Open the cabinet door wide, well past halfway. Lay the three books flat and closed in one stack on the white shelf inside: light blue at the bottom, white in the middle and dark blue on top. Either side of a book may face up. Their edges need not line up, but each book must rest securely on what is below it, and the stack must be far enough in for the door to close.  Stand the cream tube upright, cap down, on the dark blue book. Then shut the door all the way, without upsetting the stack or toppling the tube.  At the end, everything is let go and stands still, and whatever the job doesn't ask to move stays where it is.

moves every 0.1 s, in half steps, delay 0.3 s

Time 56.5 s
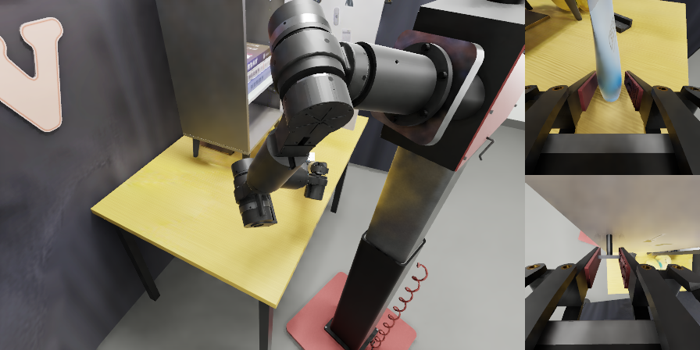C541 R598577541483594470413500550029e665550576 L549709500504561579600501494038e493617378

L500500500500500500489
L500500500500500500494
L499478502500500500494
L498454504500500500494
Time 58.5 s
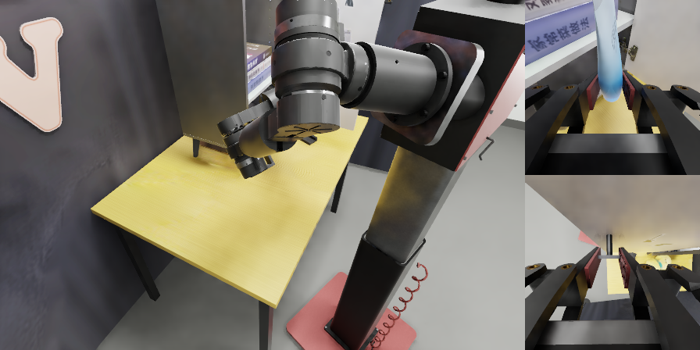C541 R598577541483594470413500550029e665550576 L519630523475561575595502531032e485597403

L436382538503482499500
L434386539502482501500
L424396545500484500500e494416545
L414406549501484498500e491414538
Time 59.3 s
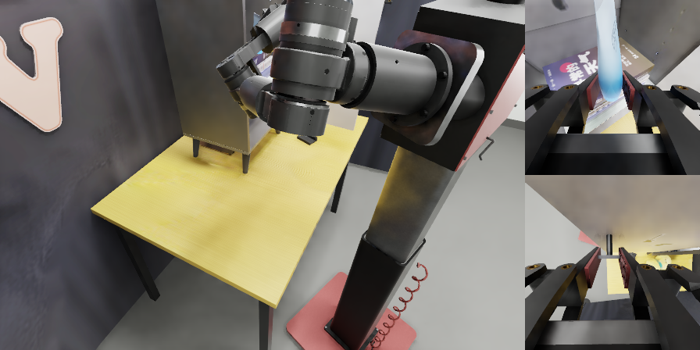C541 R598577541483594470413500550029e665550576 L490589540458562567585501553032e485571422

L472518523
L492506507
hold
hold
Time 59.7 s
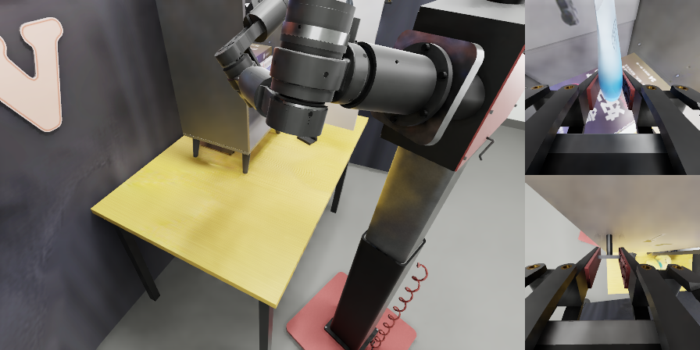C541 R598577541483594470413500550029e665550576 L477592548456562565583501556032e485566423

hold
L496514503
L492530507
L493530505
L496524503
L499520502
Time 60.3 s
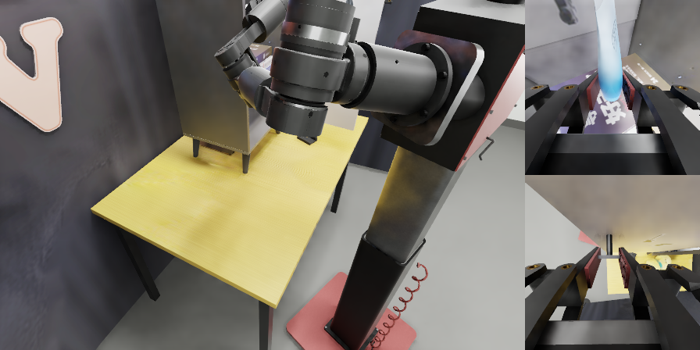C541 R598577541483594470413500550029e665550576 L477594549456562565583500556032e485567423

L498518499
L498514499
L500510500
L501504498500500500540
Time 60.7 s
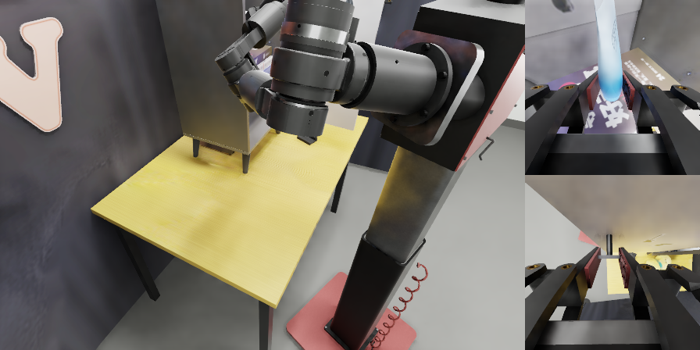C541 R598577541483594470413500550029e665550576 L476598550456562565583501556032e485569422

L501500498500500500540
L499498497500500500540
L501494498501500498528
L503492495501500498515
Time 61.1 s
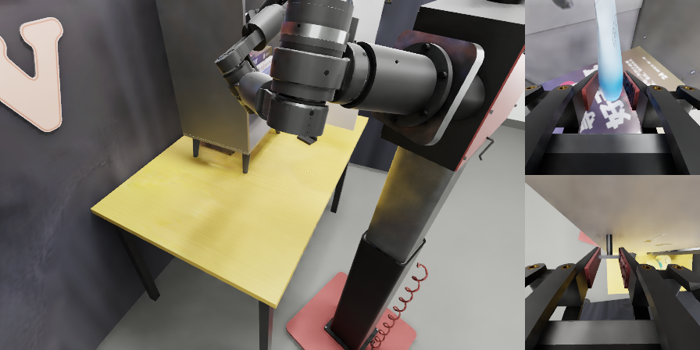C541 R598577541483594470413500550029e665550576 L476599550456561565583501556058e485570422

L505492491500500500508
L517478477
L524466463
L533454452
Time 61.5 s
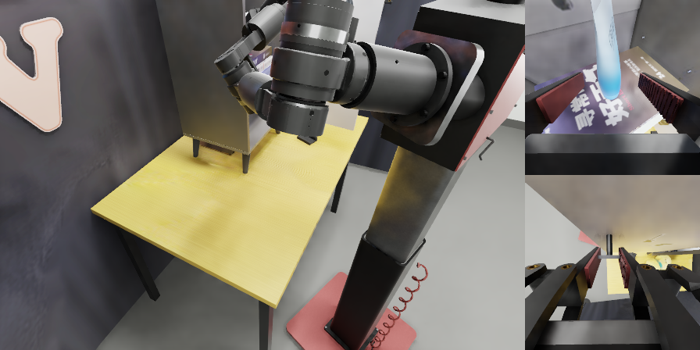C541 R598577541483594470413500550029e665550576 L478597549456561565583501555084e484570422

L536450446
L535450451
L534452454
L519472474
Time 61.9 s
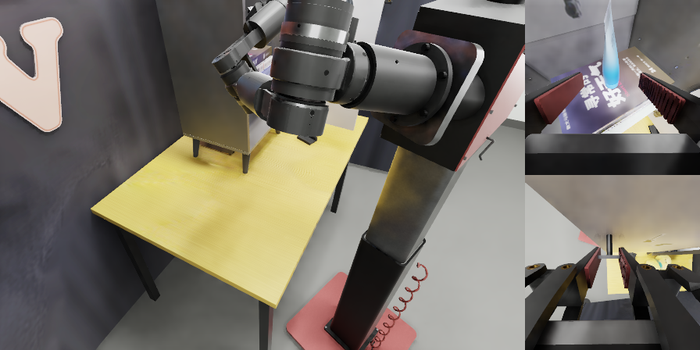C541 R598577541483594470413500550029e665550576 L484590539456562565583501556084e483569422

L506490492
hold
hold
R492500482500508500490 L524512481495500497500
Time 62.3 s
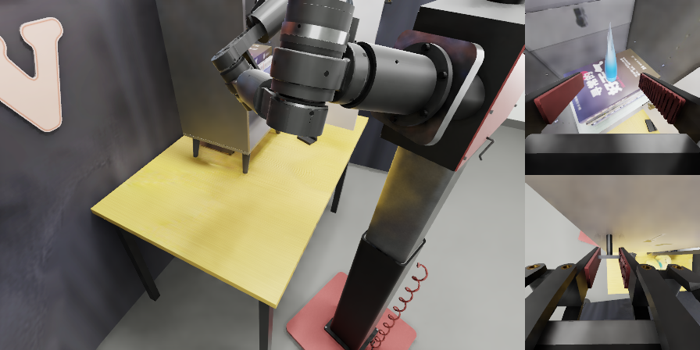C541 R598577541483594470413500550029e665550576 L488583534456561565583501555084e484568422

R483500464500514500490 L549522463488500496500
R470500445500522500490 L570530438484502491500
R461500434500528500490 L579534420483504489500
R450500423500532500490 L564538403482504488500
R442500419500536500490 L546540389478504486500
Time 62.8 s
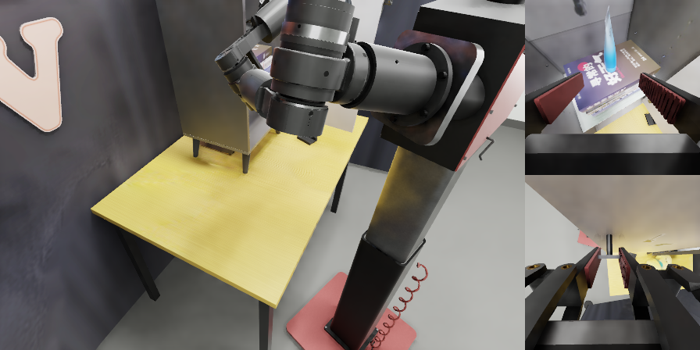C541 R595577534480594472418500558029e663549575 L495587526457567561583502556084e486570423

R431498422502538501490e415488481 L518540382478504486500e476524481
R426500426502536501490e397492472 L496538380480504487500e465528472
R418498429501536503490 L466536382480504487500
R413498433502536501490 L450536387481504485500
